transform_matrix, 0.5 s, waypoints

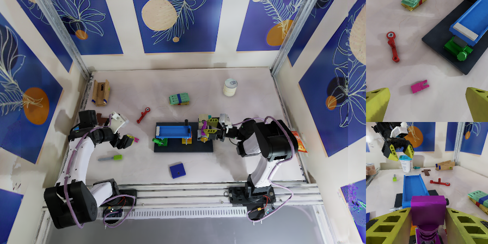R 279 -115 138, 26 97 1, 97 -26 1, 34. L 260 249 142, 47 -55 -69, -75 -66 1, 85. Camera -169 -15 949, 51 1 -86, -2 -100 -2
right matrix: -0.009 0.965 0.262 0.279 -0.006 -0.262 0.965 -0.115 1.000 0.007 0.008 0.138; gripper: 0.034
left matrix: 0.463 -0.754 0.467 0.260 -0.516 -0.657 -0.550 0.249 0.721 0.014 -0.693 0.142; gripper: 0.085

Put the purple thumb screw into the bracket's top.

right matrix: -0.009 0.965 0.261 0.278 -0.006 -0.261 0.965 -0.113 1.000 0.007 0.008 0.134; gripper: 0.000
left matrix: 0.463 -0.754 0.466 0.261 -0.516 -0.657 -0.550 0.248 0.721 0.014 -0.693 0.142
